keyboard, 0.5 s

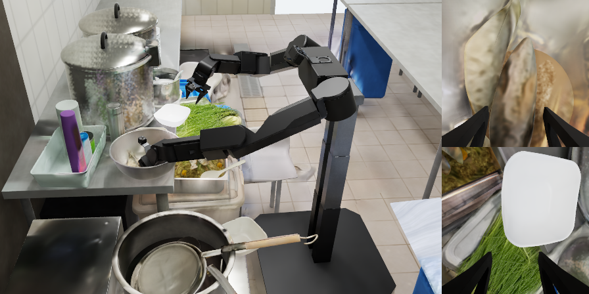R -134 1049 1928, -40 92 -5, -85 -35 40, 49. L -288 1135 1506, -38 84 39, 71 -1 71, 57. Camera 1164, 0 56 83, 100 0 0

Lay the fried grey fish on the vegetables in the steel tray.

R> x1 L> a1 f1 w1
